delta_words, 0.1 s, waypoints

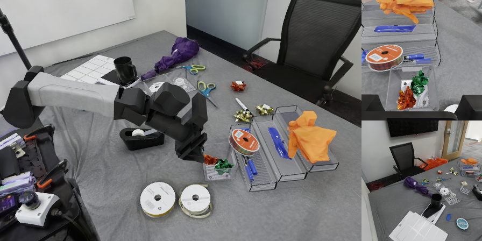R 24 522 430, 77 64 -3, -3 -1 -100, 38. Camera 624, -4 67 74, 100 6 0

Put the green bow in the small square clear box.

R right 70 cw 3 tipright 18 close 1
